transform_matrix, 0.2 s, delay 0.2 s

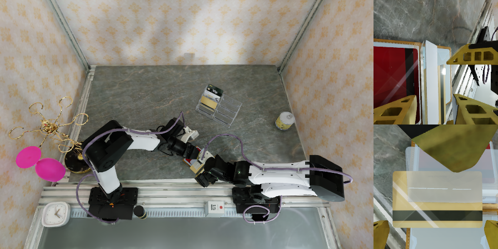R 112 -88 29, 39 43 -81, 74 -68 0, 85. L 162 -54 49, -21 -79 -57, -44 -44 78, 28. Camera -189 15 960, 49 -2 -87, -1 -100 2
right matrix: 0.551 0.735 0.394 0.112 0.599 -0.678 0.426 -0.088 0.580 0.001 -0.814 0.029; gripper: 0.085
left matrix: 0.873 -0.440 -0.210 0.162 -0.415 -0.443 -0.795 -0.054 0.256 0.781 -0.569 0.049; gripper: 0.028

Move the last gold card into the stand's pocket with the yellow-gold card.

right matrix: 0.557 0.724 0.406 0.112 0.598 -0.690 0.409 -0.091 0.576 0.015 -0.817 0.028; gripper: 0.079
left matrix: 0.878 -0.428 -0.217 0.160 -0.415 -0.452 -0.789 -0.052 0.240 0.783 -0.575 0.048; gripper: 0.024
